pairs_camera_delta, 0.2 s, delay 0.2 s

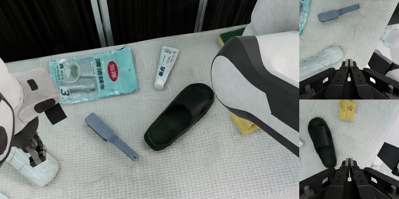R 184 10 653, -3 50 86, 54 74 -41, 2. L -218 97 596, 2 49 87, 54 73 -42, 1. Camera 849, 0 -49 -87

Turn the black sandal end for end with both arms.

R: position x=-20 y=-21 z=+43 rotation rx=+0.1 ry=-10.6 rz=-12.3 grip=-1 | L: position x=+56 y=-2 z=+37 rotation rx=-0.7 ry=-6.3 rz=-15.2 grip=-1
